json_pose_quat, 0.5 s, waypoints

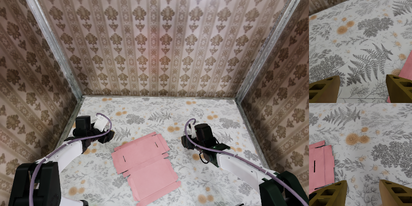R 355 -160 110, 67 26 -70, 24 -96 -13, 40. L 394 277 113, 70 -29 -65, -44 -90 -7, 56. Camera -81 7 856, 67 2 -74, 3 -100 0
{"right": {"position": [0.355, -0.160, 0.110], "rotation": [0.104, -0.918, -0.086, -0.373], "gripper": 0.040}, "left": {"position": [0.394, 0.277, 0.113], "rotation": [0.064, 0.883, -0.218, 0.410], "gripper": 0.056}}

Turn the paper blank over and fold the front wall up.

{"right": {"position": [0.337, -0.094, 0.124], "rotation": [0.155, -0.941, -0.119, -0.275]}, "left": {"position": [0.388, 0.241, 0.124], "rotation": [0.126, 0.877, -0.332, 0.323]}}
